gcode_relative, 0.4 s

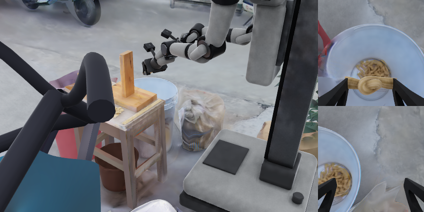R 585 -274 51, 73 -12 -67, 4 -98 22, 89. L 585 -94 25, 62 -34 -71, -48 -88 0, 57. Base. Camera -200 1161 691, 44 -75 -50, -86 -50 0

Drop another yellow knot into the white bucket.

T2 G91 G1 X1.1 Y-1.5 Z1.7 A-0.2 B-0.1 C-0.3 S77.3
